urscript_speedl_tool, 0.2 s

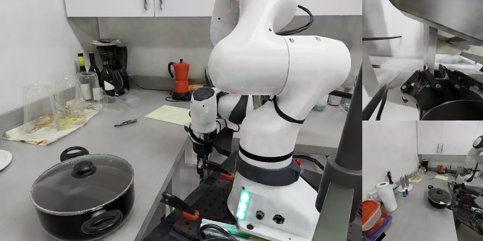R 83 554 812, 4 98 17, -24 18 -96, 40. Camera 491, 0 38 92, 100 0 0

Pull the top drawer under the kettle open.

speedl(in_tool([0.000, 0.000, 0.000, 0.00, 0.00, 0.00]), a=5)
rq_move(141)
